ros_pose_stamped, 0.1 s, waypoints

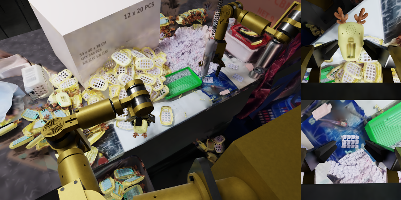R 535 -333 36, -15 9 -98, 49 87 0, 77. L 407 183 68, 16 -9 -98, 49 87 0, 66. Camera -33 356 927, 52 -26 -81, -46 -89 0
right_pose: {position: {x: 0.5353, y: -0.3331, z: 0.0362}, orientation: {x: -0.253, y: -0.963, z: -0.025, w: 0.085}}
right_gripper: {position: 0.0774}
left_pose: {position: {x: 0.4067, y: 0.1829, z: 0.0675}, orientation: {x: 0.250, y: 0.964, z: -0.024, w: 0.087}}
left_gripper: {position: 0.0661}

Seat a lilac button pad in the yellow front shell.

right_pose: {position: {x: 0.5353, y: -0.3331, z: 0.0362}, orientation: {x: -0.253, y: -0.963, z: -0.026, w: 0.085}}
right_gripper: {position: 0.0779}
left_pose: {position: {x: 0.4070, y: 0.1824, z: 0.0678}, orientation: {x: 0.248, y: 0.965, z: -0.027, w: 0.086}}
left_gripper: {position: 0.0557}
